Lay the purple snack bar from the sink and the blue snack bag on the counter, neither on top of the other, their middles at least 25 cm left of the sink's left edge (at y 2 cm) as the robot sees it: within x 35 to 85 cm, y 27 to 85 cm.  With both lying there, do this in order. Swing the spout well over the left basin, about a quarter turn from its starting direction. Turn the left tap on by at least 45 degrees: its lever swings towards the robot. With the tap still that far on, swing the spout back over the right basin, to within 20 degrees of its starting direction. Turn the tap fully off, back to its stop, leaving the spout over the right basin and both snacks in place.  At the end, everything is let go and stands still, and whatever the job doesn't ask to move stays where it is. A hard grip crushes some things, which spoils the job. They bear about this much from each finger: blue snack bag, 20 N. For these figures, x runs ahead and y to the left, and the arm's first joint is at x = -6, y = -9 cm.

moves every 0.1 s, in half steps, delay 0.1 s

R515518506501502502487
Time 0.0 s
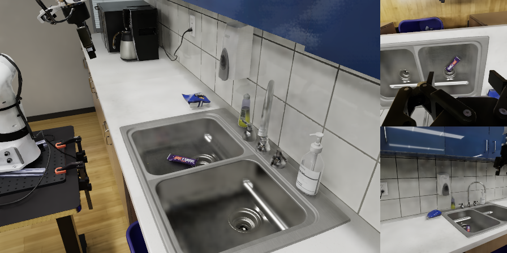C530 R421581499522597503470504595088e290528473

R527534512501506502487
R557568523501510504489
R579592532501514504500
R599620542501518508500
R613636550501522510500
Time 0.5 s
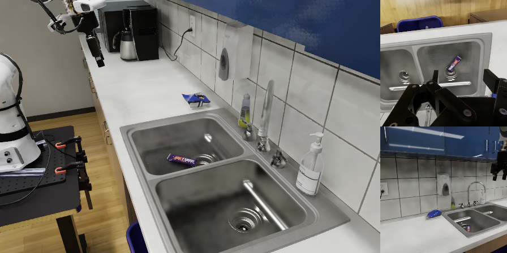C530 R429592502521598502475503597075e300523476

R620644553501522510500
R625646554501524510500
R629644555502524512500
R634640555502524512500
R638640556501524510500
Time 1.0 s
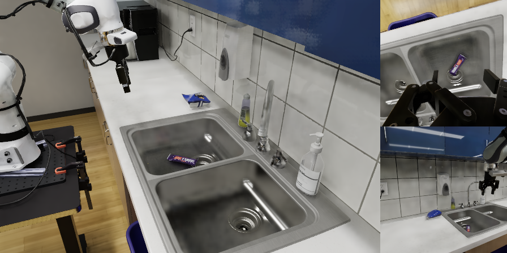C530 R449619511515599501488501599075e331513486

R641642557501524510500
R641644557501524510500
R641646559503524509500
R641648557503524509500
R641650557503524508500
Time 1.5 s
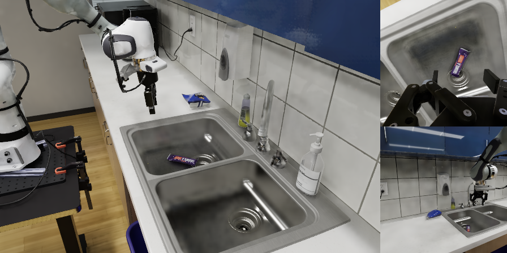C530 R470646520509600500502500600075e367518497

R631658554503524508500
R623664550503526508500
R604674542503526508500
R589680537503526508500
R567666528502522506500
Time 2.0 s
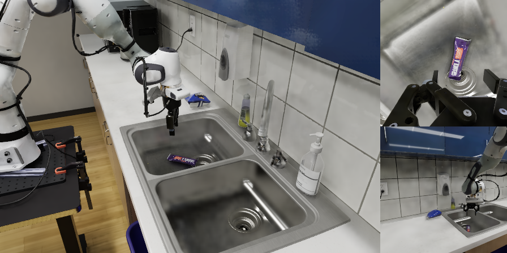C530 R487676527502600499516501599075e394537506

R552650522501520504500
R539610516503516501500
R532578514503514501500
R525540512504510499500
R523514511504506499500
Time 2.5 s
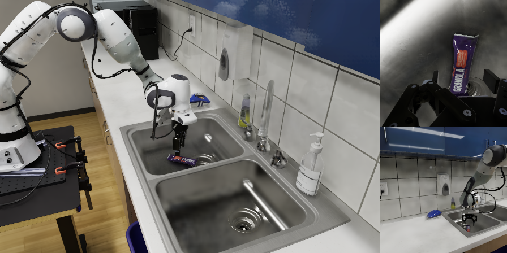C530 R491699528499600499524501597075e406554510

R518498509
R513494508
R511494507
R506496506
R506498504
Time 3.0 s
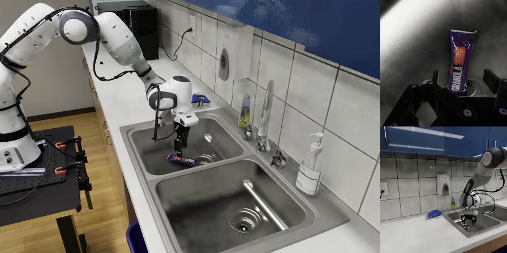C530 R493699529500600500525500597075e407556511

hold
hold
hold
hold
R500522500498504501500
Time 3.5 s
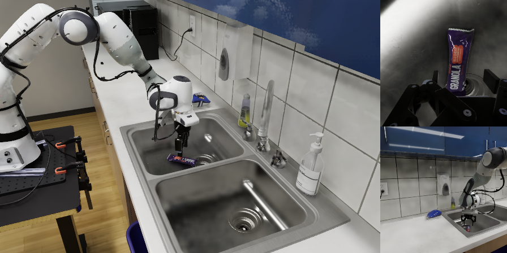C530 R494699529500600500526500597075e408557511

R503542501498506501500
R504556501498506501494
R507564502500504500494
R510560503499502498495
R511554502
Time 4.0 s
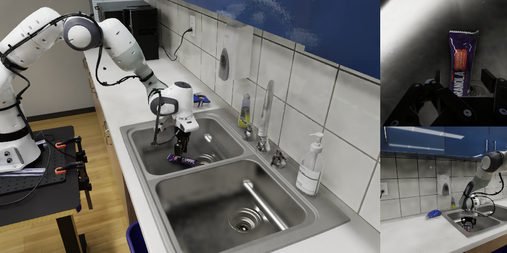C530 R493706529498600500529501596069e410561511

R512534504501500496493
R512518504501500496493
R511504502501498496488
R509498501501498496493
R506500500499498496488
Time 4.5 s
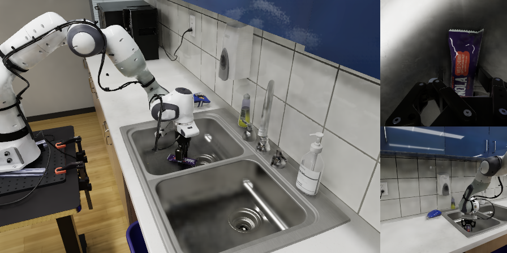C530 R493711529498600500529501596055e411566512

R504500501499498496494
R504500499499498496490
R501502497499500498495
R499502496499500498460
R497502497497500499460
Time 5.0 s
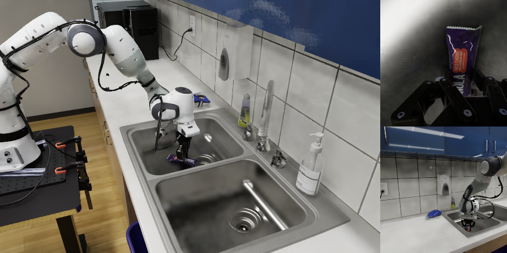C530 R495711530499600500529500596043e411566512

R495502498498498501460
R493498498498498501466
R493498498498498501466
R493498498498498501466
R493498498
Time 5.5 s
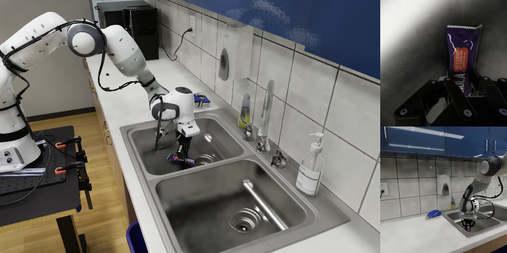C530 R495711530500600500529500596034e411565512

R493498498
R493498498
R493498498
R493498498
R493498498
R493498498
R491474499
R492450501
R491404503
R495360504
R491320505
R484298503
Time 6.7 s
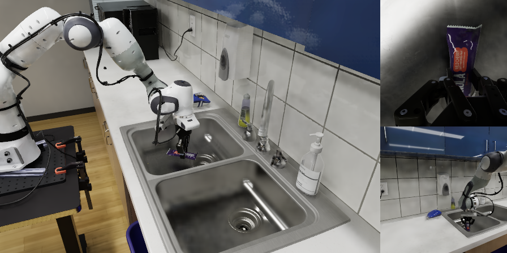C530 R495698531501600500528500596030e407557512

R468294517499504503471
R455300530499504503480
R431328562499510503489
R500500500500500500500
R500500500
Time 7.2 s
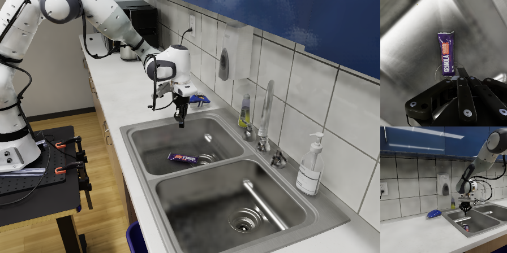C530 R491666540502600501528499596001e396540511

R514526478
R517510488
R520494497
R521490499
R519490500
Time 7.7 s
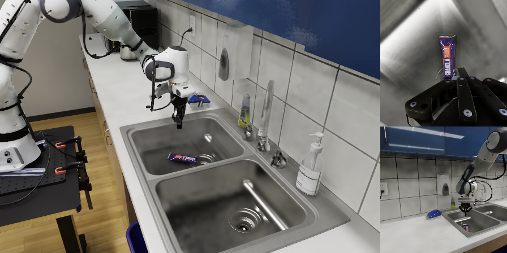C530 R491671537501600500527500596001e395539511

R515492499
R509498501
hold
R499504504
R498504505
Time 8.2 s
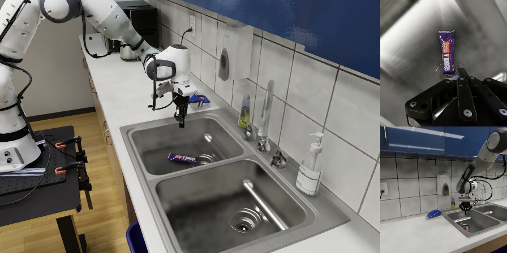C530 R493669537502600500527499596001e396540511

R497504503
hold
hold
hold
hold
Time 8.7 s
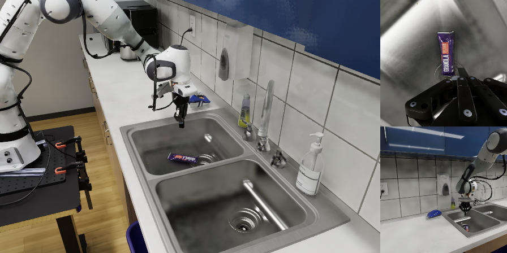C530 R493670537502600500527499596001e396540511

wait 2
R502522495501500502540
R507546491501498502540
R514572487500496500540
R521590486502496499540
R527598486501494497540
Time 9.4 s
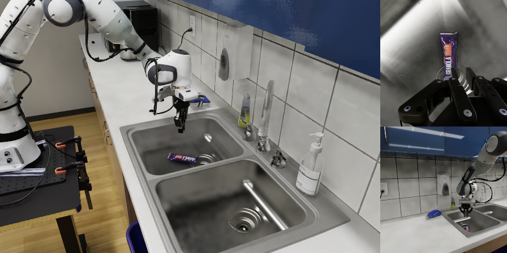C530 R492677535499600500526500597030e399544511

R530600489503494497540
R531598491502494495536
R530596494502494495527
R525590500502496495518
R522584503502496495509
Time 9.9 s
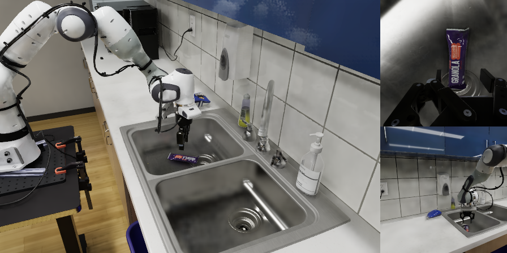C530 R495695532498600500523501597075e407556511

R519576506502498495494
R518570509502498495494
R517560507504500494495
R517554507504500494500
R517536505504500494493
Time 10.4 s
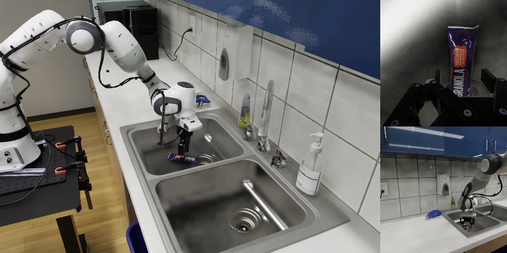C530 R495708532498600500522501597069e411565512

R515520506502500493493
R513506506502500493488
R511500507502500495494
R510498505502500495488
R508500504502500495494
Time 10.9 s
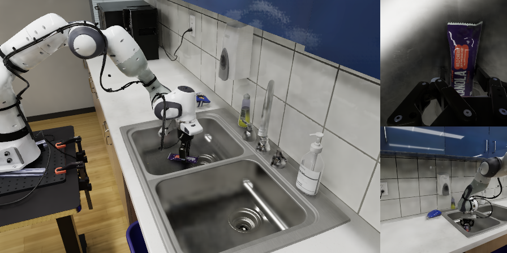C530 R497710532499600500523500597054e412568512

R505500502501500496490
R501502502501498497495
R498502501499498498460
R496500499500500500460
R496500499498500501460
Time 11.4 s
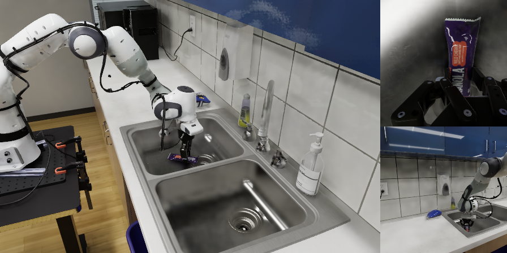C530 R498711533501600502522498597035e412568512

R496498499498500501466
R496498499498500501467
R495498498498500501467
R497498497498500501467
R497498497
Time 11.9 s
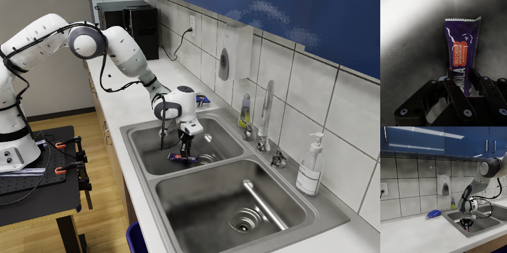C530 R498711533501600501522499598034e412568512

R497498497
R497498497
R497498497
R497498497
R497498497
R497498497
R497498497
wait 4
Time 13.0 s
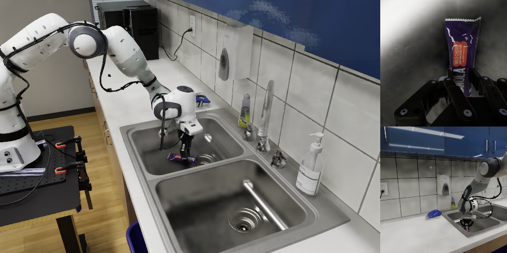C530 R497711532501600501522499598034e411567512

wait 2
R499474503
R498450505
R496404508
R495366510
R491332510
R484312510
R472310523
